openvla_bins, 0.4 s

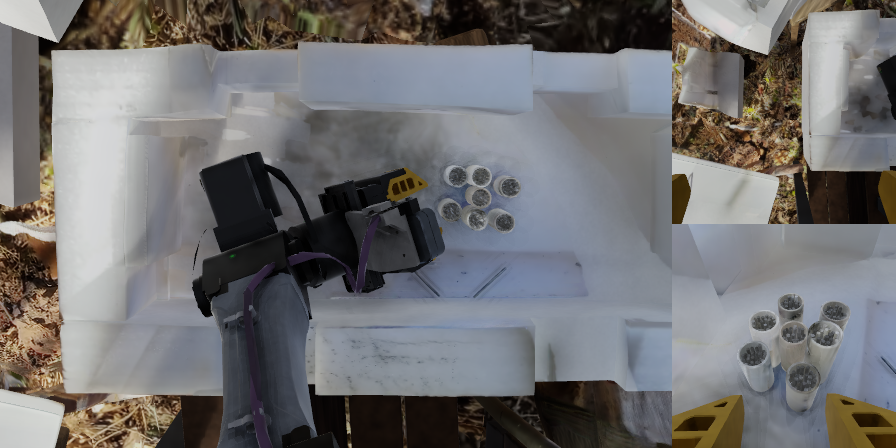R 82 -13 815, 85 -32 41, 31 95 9, 37. L -298 118 504, 1 -56 83, 100 -1 -2, 93. Camera 869, -3 10 -99

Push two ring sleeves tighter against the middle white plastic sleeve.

137 120 111 111 90 97 113 128 128 128 128 128 128 255
